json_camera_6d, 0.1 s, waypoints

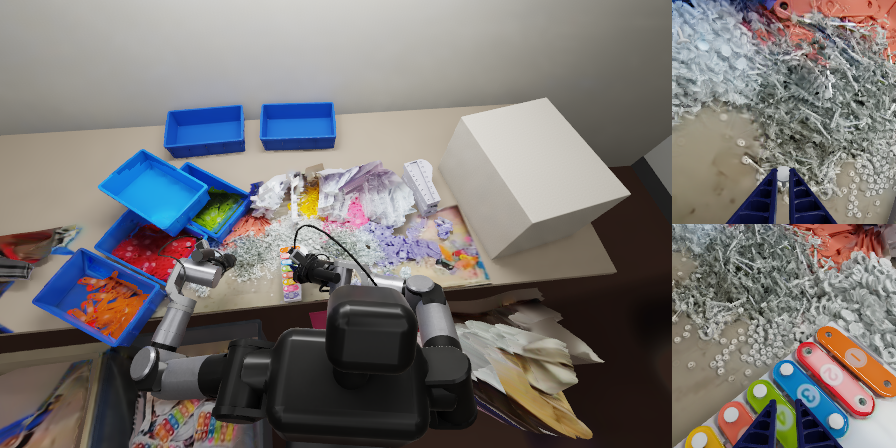R -173 156 1284, -72 -10 69, 51 -75 42, 14. L -406 154 1244, -2 0 100, 83 -55 2, 10. Camera 1284, 2 -48 -88
{"right": {"position": [-0.173, 0.156, 1.284], "rotation": [-0.478, -0.648, -0.593, 0.505, -0.755, 0.418], "gripper": 0.014}, "left": {"position": [-0.406, 0.154, 1.244], "rotation": [-0.555, -0.832, -0.008, 0.832, -0.555, 0.016], "gripper": 0.010}}

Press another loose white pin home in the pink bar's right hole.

{"right": {"position": [-0.143, 0.138, 1.272], "rotation": [-0.521, -0.646, -0.558, 0.498, -0.761, 0.416], "gripper": 0.016}, "left": {"position": [-0.381, 0.148, 1.242], "rotation": [-0.491, -0.868, -0.075, 0.871, -0.489, -0.039], "gripper": 0.000}}
